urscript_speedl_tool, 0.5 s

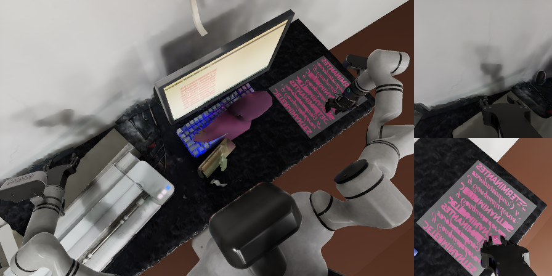R 493 904 398, 0 100 0, 97 0 -24, 31. L -447 764 164, -26 60 76, 95 3 31, 64. Camera 934, 0 95 30, 100 0 0

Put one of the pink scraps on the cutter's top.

speedl(in_tool([0.005, 0.002, 0.013, 0.00, 0.00, 0.00]), a=5) # right
rq_move(136) # right
speedl(in_tool([0.000, 0.000, 0.000, 0.00, 0.00, 0.00]), a=5) # left
rq_move(0) # left
